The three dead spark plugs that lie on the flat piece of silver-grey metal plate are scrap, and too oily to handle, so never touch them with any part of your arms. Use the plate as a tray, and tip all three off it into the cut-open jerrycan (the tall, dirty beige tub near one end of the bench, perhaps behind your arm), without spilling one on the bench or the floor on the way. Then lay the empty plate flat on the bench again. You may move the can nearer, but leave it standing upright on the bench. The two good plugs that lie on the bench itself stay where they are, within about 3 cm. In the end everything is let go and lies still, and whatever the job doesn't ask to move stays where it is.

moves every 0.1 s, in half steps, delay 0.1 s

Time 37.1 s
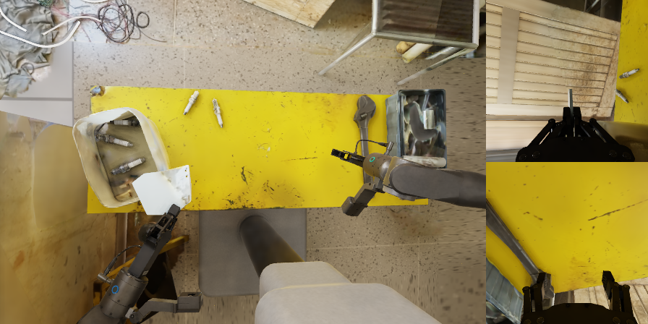C598 R603694254505598517403500526072e665586226 L492646230552522582508595470004e432556164

L570508480516518501497
L541506489508510501497
L539512487508510499497
L554520480514514501497
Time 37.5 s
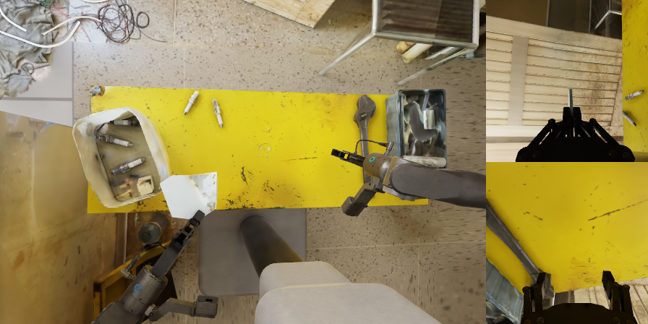C598 R603694254505598517403500526072e665586226 L503647227561515578504597478004e429565169

L566524475514518499497
L539514485508512499497
L533524487506510500497
L544538480510512503497
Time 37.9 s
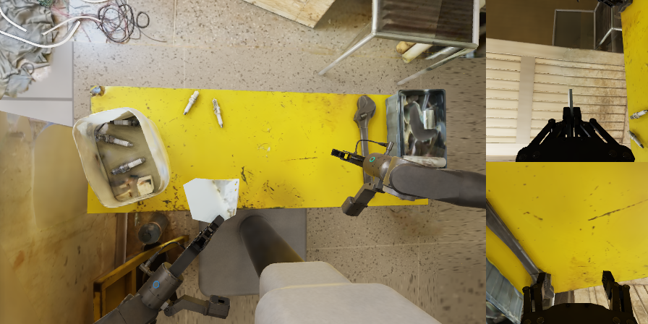C598 R603694254505598517403500526072e665586226 L513651223568509573503599486004e426577174

L554546474512514501497
L532530483506508500497
L525534484504506500497
L532550481506508500497
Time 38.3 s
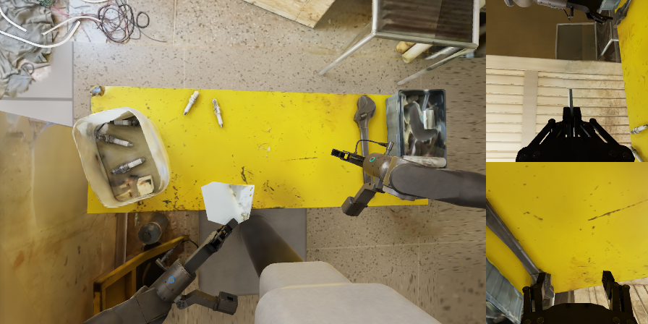C598 R603694254505598517403500526072e665586226 L521658219572505569501600492004e427590180

L538560475506510500497
L521538484504506500497
L517542487504504500497
L519558486504504500497e520558502
